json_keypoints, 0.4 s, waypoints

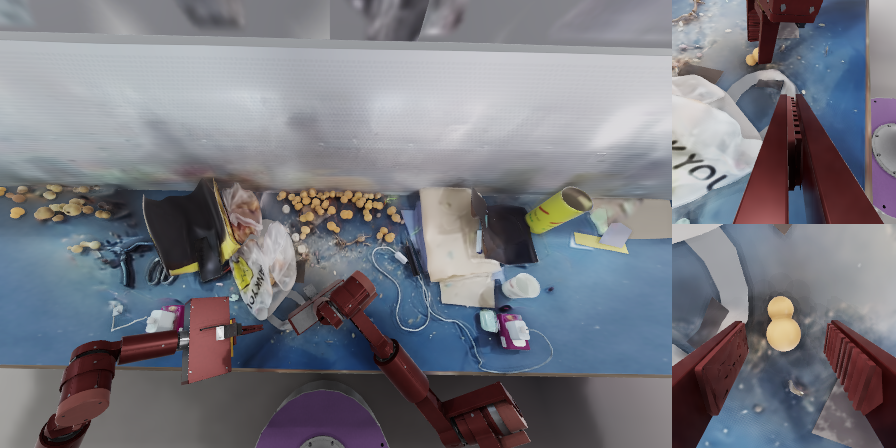R 577 -3 31, 23 15 -96, 56 -83 0, 48. L 501 143 111, 14 -71 -69, -98 -20 0, 0. Camera 471 -50 774, 44 -3 -90, -3 -100 2
{"right": {"points": [549.9, -21.7, 146.7, 558.0, 24.8, 31.3, 596.1, -31.5, 31.3]}, "left": {"points": [483.8, 228.1, 193.8, 491.1, 140.6, 111.4, 510.7, 144.7, 111.3]}}

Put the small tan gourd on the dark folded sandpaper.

{"right": {"points": [551.8, -18.9, 134.1, 564.0, 21.3, 18.6, 593.2, -23.1, 18.5]}, "left": {"points": [483.9, 228.0, 194.0, 491.1, 140.7, 111.4, 510.7, 144.7, 111.3]}}
